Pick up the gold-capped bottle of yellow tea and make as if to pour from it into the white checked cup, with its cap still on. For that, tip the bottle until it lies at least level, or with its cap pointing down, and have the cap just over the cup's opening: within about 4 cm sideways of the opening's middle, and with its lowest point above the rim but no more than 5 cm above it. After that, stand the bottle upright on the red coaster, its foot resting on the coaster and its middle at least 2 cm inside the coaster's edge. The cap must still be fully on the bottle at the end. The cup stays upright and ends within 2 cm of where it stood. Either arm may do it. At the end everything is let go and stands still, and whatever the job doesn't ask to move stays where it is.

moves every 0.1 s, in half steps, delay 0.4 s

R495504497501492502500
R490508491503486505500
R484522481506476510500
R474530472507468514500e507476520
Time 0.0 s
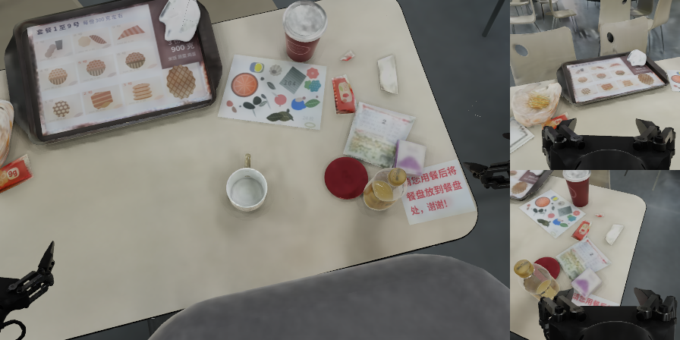C574 R594723320468584543582502558090e633630199 L408719280508557582600499491090e434678138

R472540464505464514500e512480532
R467546460507458514500
R464546463508458517500
R463544467506458516500
R463540476507458514500
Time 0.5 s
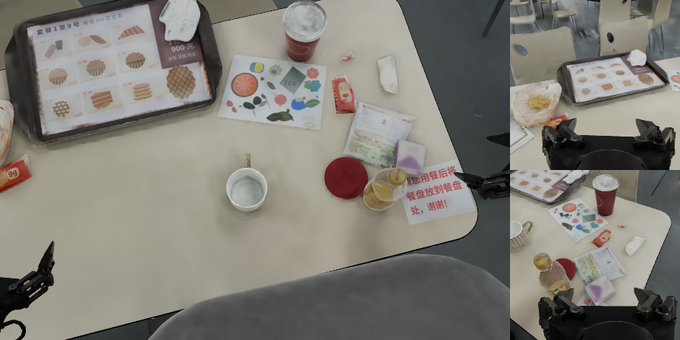C574 R588726317451578540567504574090e634628202 L408719280508557582600499491090e434678138

R463538482508458515500
R472530488507466512500
R479524494506472510500
R484514498504480507500
R492512500501486504500
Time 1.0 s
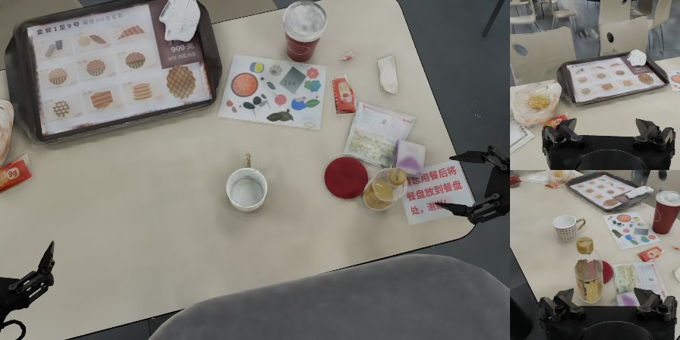C574 R576736307426564520529503596090e638630217 L408719280508557582600499491090e434678138

R496506501501492502500
R499504502
hold
hold
hold
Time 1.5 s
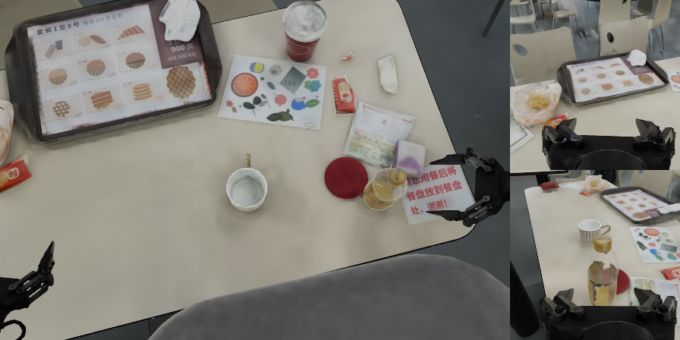C574 R573739306420559510513501599090e640632229 L408719280508557582600499491090e434678138

hold
R486510505
R471518507
R451530504
R437538504
R436540499
R441536497
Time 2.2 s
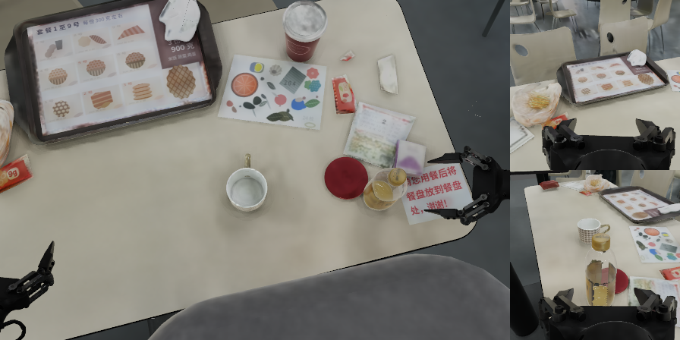C574 R572741307420559510513501599090e640632232 L408719280508557582600499491090e434678138

R453532496
R460526495
R472518495
R479512494
R486506496
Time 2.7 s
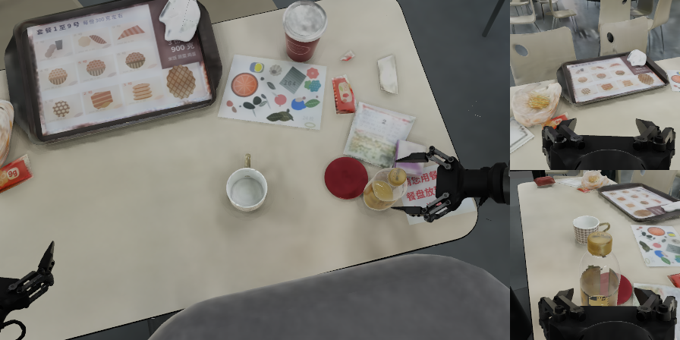C574 R559749310420559511514500599090e639633244 L408719280508557582600499491090e434678138

R493502496
R497500495
R499500496
R499500498
R497500497
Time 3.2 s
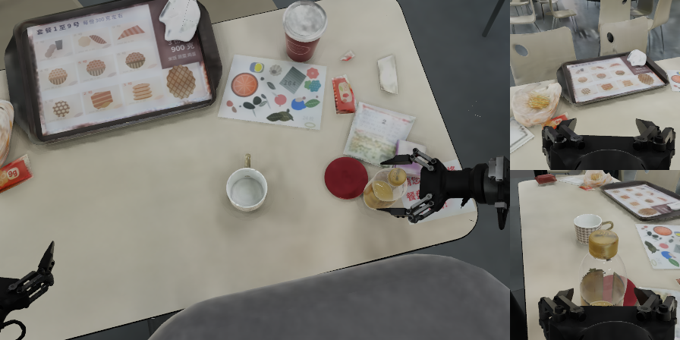C574 R554753310420559510512501599090e638634251 L408719280508557582600499491090e434678138

hold
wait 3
R500500500498500499460
R500500500498500499460
R500500500500500500460
R499498502500500500460
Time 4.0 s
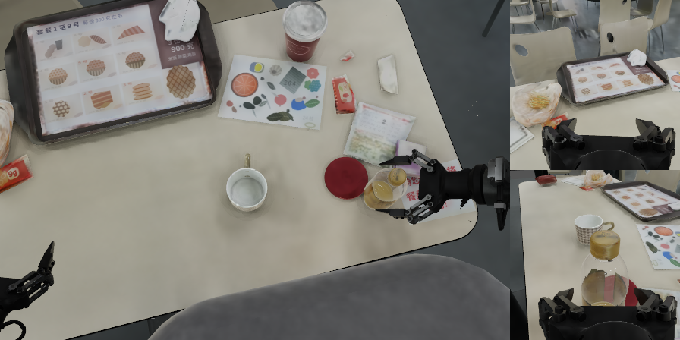C574 R554753309420559510512501599090e638634251 L408719280508557582600499491090e434678138

R500500500500500500460
R500500500500500500460
R500500500500500500460
R500486500
R500472500
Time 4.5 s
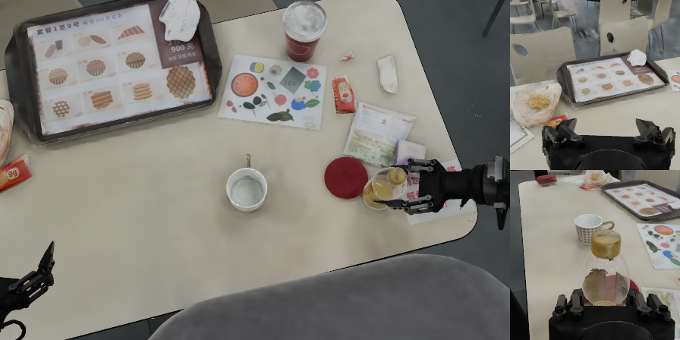C574 R554753309420559509513502599055e638633251 L408719280508557582600499491090e434678138

R500448506
R500434506
R495442509508500500490
R493460511510500501490
R495480505
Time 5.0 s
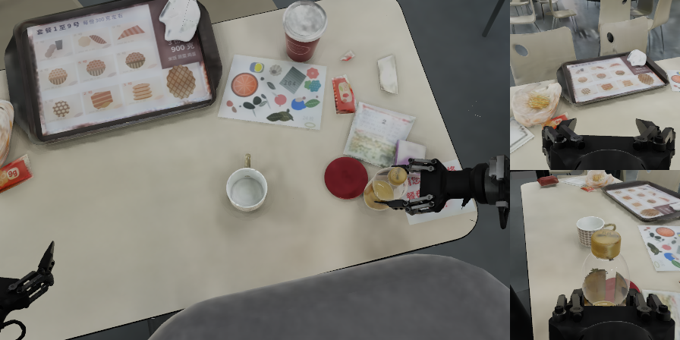C574 R554750308420560508512503599055e638633247 L408719280508557582600499491090e434678138

R499492502
hold
hold
hold
R497490503507496498490
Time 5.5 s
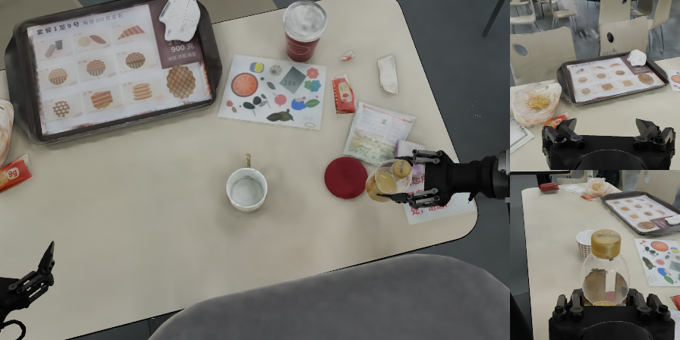C574 R553740310420559510512499599055e640633237 L408719280508557582600499491090e434678138

R493482504513492497490
R479482509524488496490
R470486513533486494490
R446490515536482495490
R431494517538480496490
R412496518538478496490
R404498520536478495490
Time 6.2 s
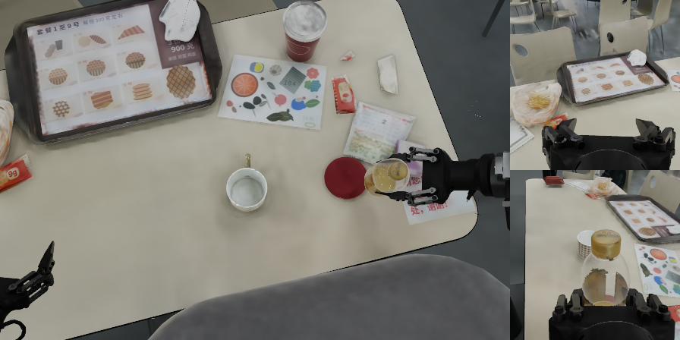C574 R550738311422561512504485599055e640633236 L408719280508557582600499491090e434678138

R398500518535478493490
R396500518535478493490
R394500517536478495490
R396504516535476495490
R397510512533476494490
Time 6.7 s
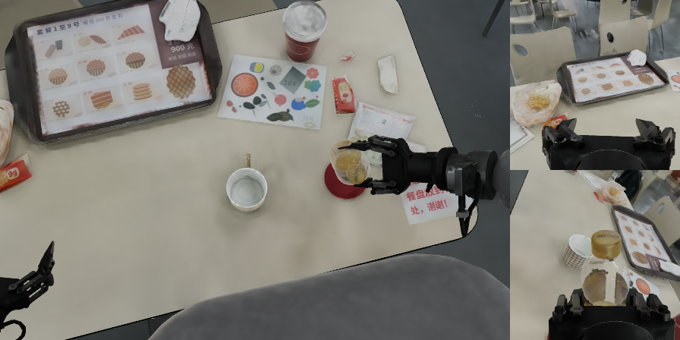C574 R532737317423560522487452587055e638634246 L408719280508557582600499491090e434678138

R396512516535478493490
R397516514535478493490
R396516516535476495490
R405518514535476493490
R411518514538476491490
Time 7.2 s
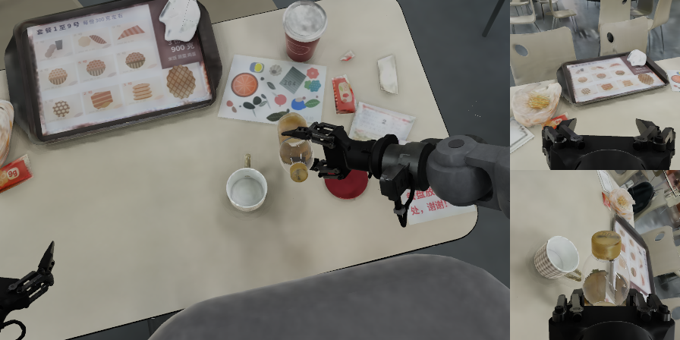C574 R508737325422556528470427562055e630635272 L408719280508557582600499491090e434678138

R427518509539476494490
R442518507539478494490
R466522503539478492490
R480518497539478492490
R494518498539480492490
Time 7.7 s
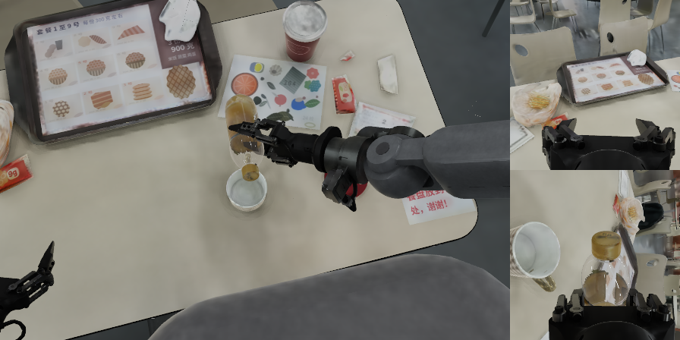C574 R486741330420551532456414526055e615640294 L408719280508557582600499491090e434678138

R497514497537480493490
R501512498531482494490
R501510498527486493490
R502506501520490495490
R500502500513492497490
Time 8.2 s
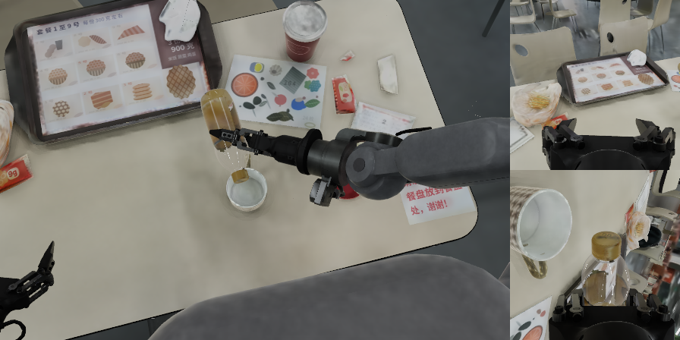C574 R479744331417544534449415484055e606643301 L408719280508557582600499491090e434678138

R501502502506496500490
hold
hold
hold
hold
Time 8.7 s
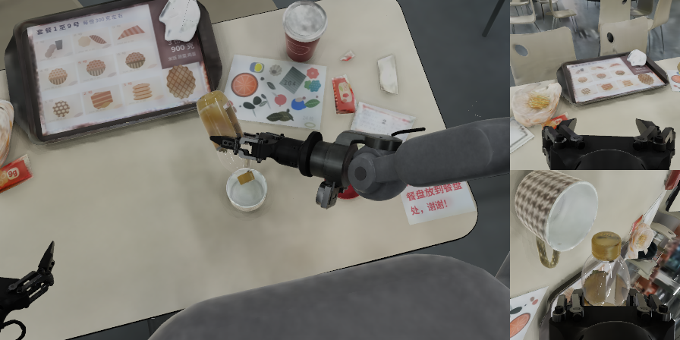C574 R480745331415541533449422464055e604643303 L408719280508557582600499491090e434678138

R500502500496502501490
R500502500492504500490
R500498500483508502490
R498494499472512503490
R499488504466516503490
R499484504462520504490
R501482502459520506490
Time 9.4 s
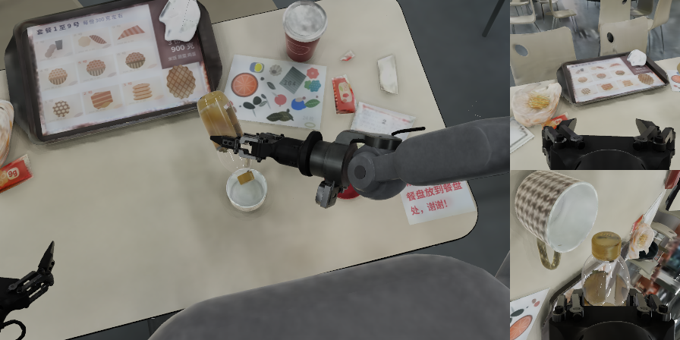C574 R480746331415542533448421468055e604643303 L408719280508557582600499491090e434678138

R504480501457520505490
R518476503459520506490
R529472500459520506490
R551476497460520504490
R562474494459520506490
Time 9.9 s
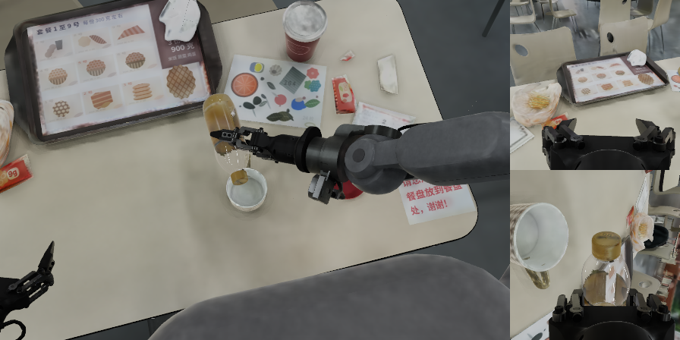C574 R480745330419551529448415506055e608641300 L408719280508557582600499491090e434678138

R576478494459522506490
R585478492462520504490
R587482490462520504490
R589484493460522504490
R589488491460522504490
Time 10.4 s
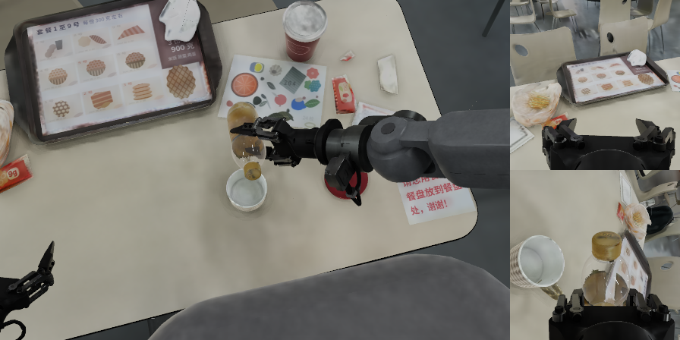C574 R492740327422559520457425550055e619636288 L408719280508557582600499491090e434678138

R590490495462522504490
R589494493462522504490
R587496492462522502490
R581496493464520503490
R574496495465518505490
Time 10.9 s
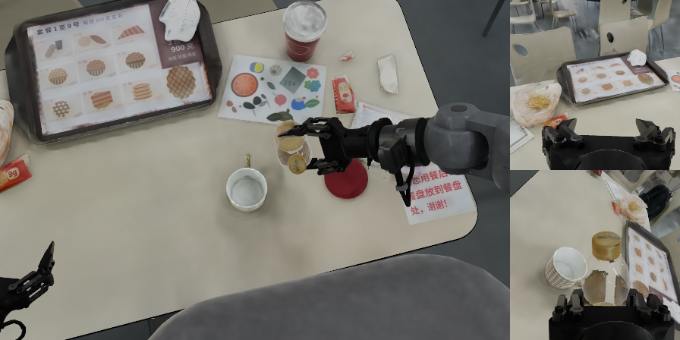C574 R511738322422562511468447578055e630633272 L408719280508557582600499491090e434678138

R560498500468518504490
R548500500470516502490
R533504501472514503490
R527512501474514503490
R518532496481508501490
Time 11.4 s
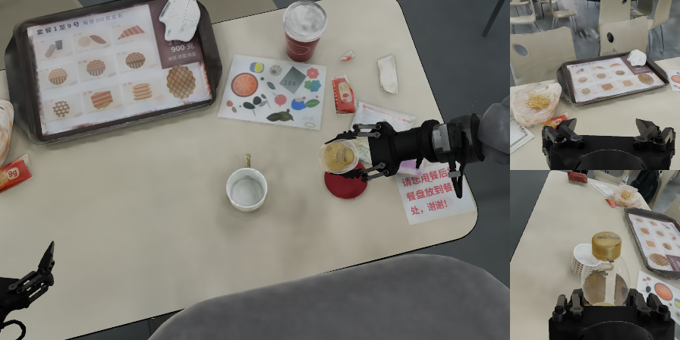C574 R531737318422562501483478596055e636634260 L408719280508557582600499491090e434678138

R514548495487504501490
R505550495494502500490
R503550495
R500540494
R499532496
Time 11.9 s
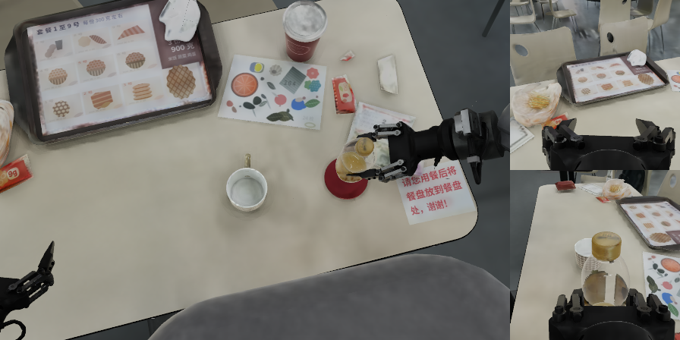C574 R538741319420560497495498600055e635634261 L408719280508557582600499491090e434678138

R499518498
R499506498
hold
hold
hold
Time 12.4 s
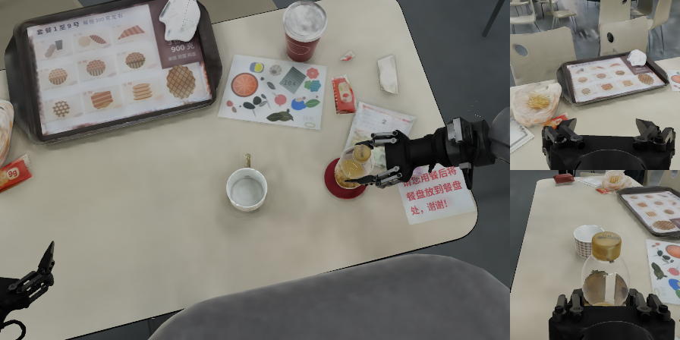C574 R539751318420560496495500600055e632635270 L408719280508557582600499491090e434678138

R501502498498500499535
R501502498498500499535
R501500498500500500530
R500498500500500500512
R515488500
R527476501
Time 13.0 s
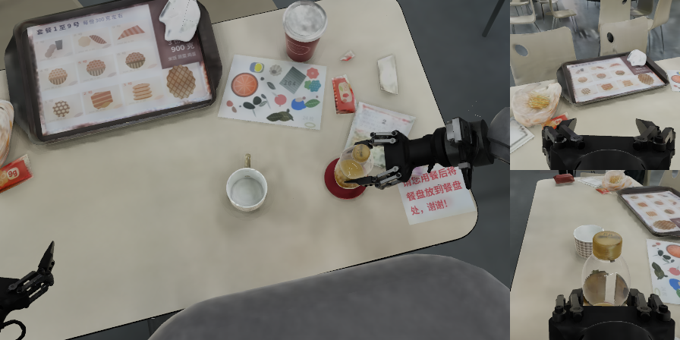C574 R539752318420560496495500600067e632635270 L408719280508557582600499491090e434678138

R545456508
R557442511
R558434514
R556432515
R540444513
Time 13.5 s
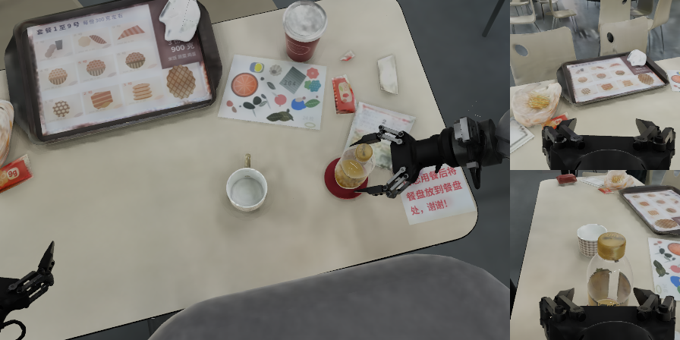C574 R543749317421561494494502600088e633634266 L408719280508557582600499491090e434678138

R525460513
R511480507
R503492505
hold
hold
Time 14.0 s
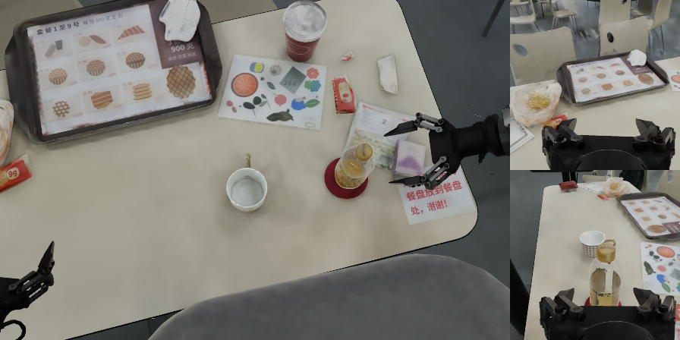C574 R555736318421561495495501600088e638634251 L408719280508557582600499491090e434678138

R499496502
hold
hold
hold
hold
hold
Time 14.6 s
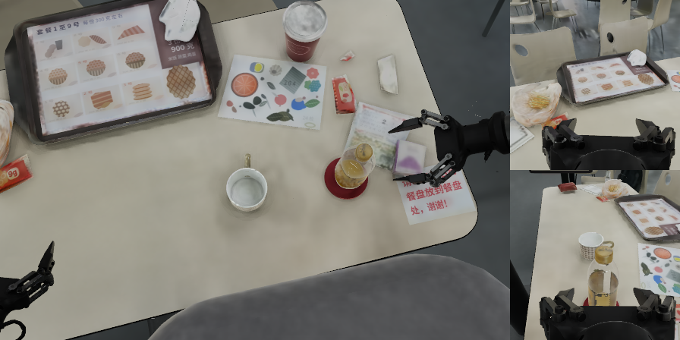C574 R556734319421561496495501600088e638634249 L408719280508557582600499491090e434678138

hold
hold
hold
hold
hold
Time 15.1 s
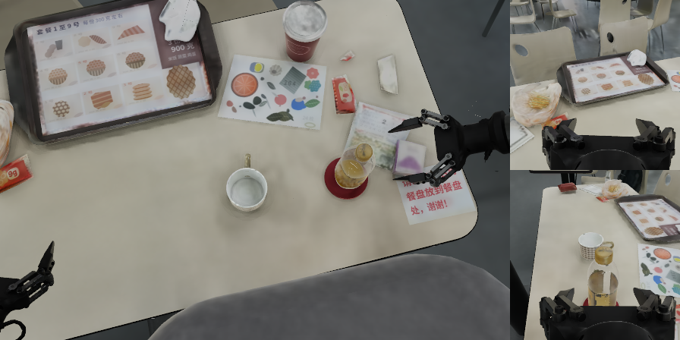C574 R556734319421561496495501600088e638634249 L408719280508557582600499491090e434678138

hold
hold
hold
hold
hold
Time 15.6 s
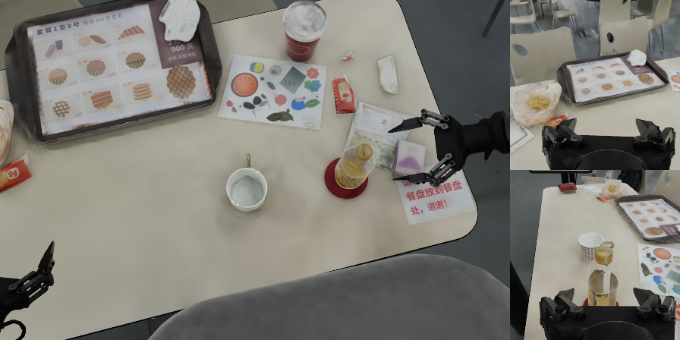C574 R556734319421561496495501600088e638634249 L408719280508557582600499491090e434678138

done
